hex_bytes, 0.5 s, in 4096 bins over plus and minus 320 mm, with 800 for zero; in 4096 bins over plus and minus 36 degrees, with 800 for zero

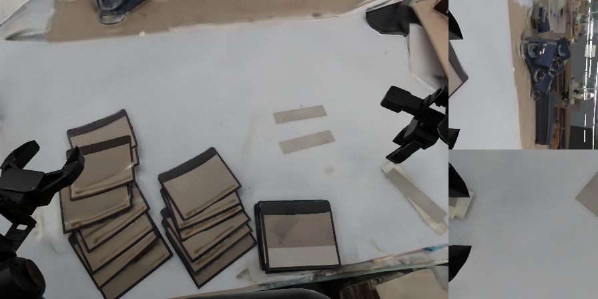R 483 670 337, -1 100 2, 56 -1 83, 57. L -359 514 278, 15 25 96, 99 -2 -15, 94. Camera 720, 0 89 45, 100 0 0

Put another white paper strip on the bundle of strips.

C228A580881980B22461D800800800800800800000
